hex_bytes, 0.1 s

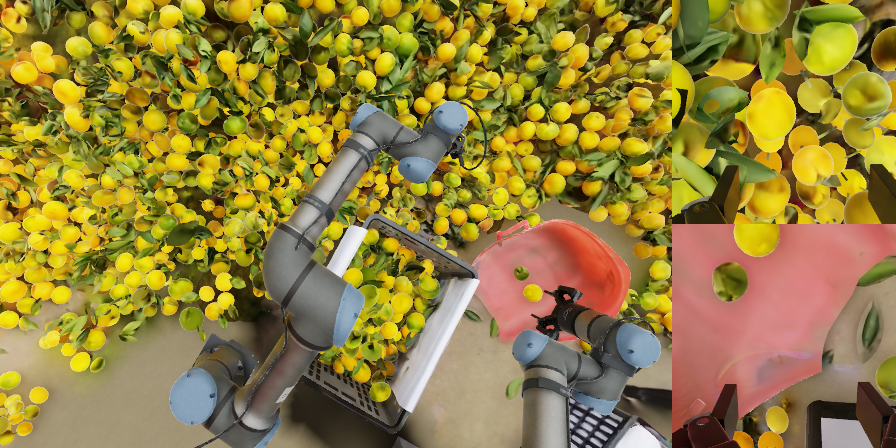R 560 1081 -112, -10 98 16, -48 10 -87, 69. L 212 1132 295, -13 99 -11, 19 -8 -98, 71. Camera 1344, -1 99 10, 100 1 0

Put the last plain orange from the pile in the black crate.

80080080080080080036881C7CD88F80080080030E
